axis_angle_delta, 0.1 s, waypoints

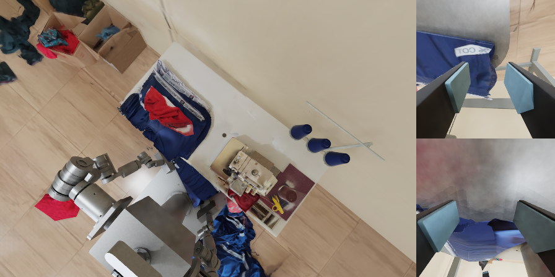R 136 -151 -332, 17 27 -95, -97 24 -10, 70. L 223 230 -283, 26 -18 -95, 28 95 -11, 44. Camera 369 26 1308, 9 7 -99, 63 -78 0

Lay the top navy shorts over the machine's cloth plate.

right position: -0.1 -0.1 0.0; rotation: -0.83 0.20 -0.52 0.1
left position: 0.6 -0.1 -0.2; rotation: 0.12 0.72 0.68 0.9; gripper: 4.4
